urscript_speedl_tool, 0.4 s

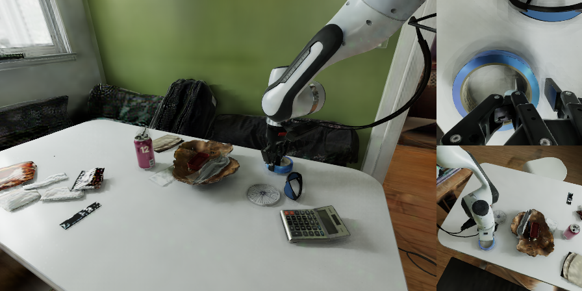R 196 430 704, 0 100 0, -77 0 -64, 31. Camera 453, -1 44 90, 100 2 0

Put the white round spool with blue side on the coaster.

speedl(in_tool([0.001, 0.000, -0.002, 0.00, 0.00, 0.00]), a=5)
rq_move(255)
